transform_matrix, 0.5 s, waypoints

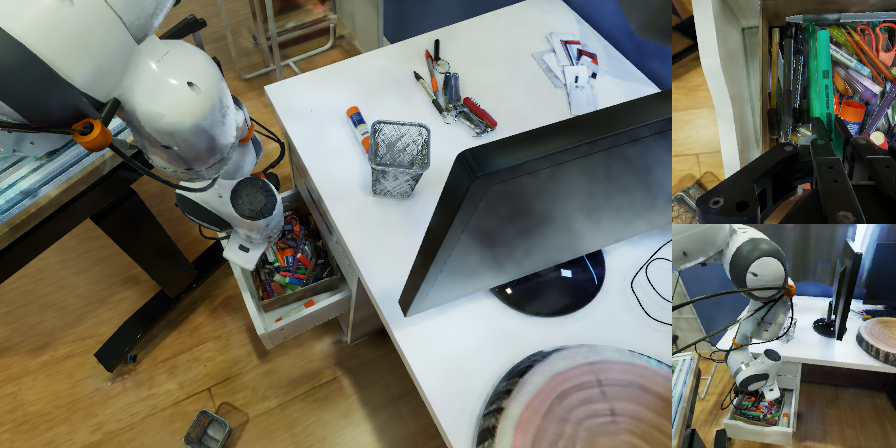R 299 166 -227, -23 11 -97, 49 87 -2, 10. Camera 692 -46 666, -30 35 -89, 75 66 0
matrix: -0.843 0.486 -0.229 0.299 0.474 0.874 0.110 0.166 0.253 -0.016 -0.967 -0.227; gripper: 0.010

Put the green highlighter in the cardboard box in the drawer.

matrix: -0.850 0.475 -0.228 0.303 0.459 0.880 0.124 0.176 0.259 0.001 -0.966 -0.285; gripper: 0.000
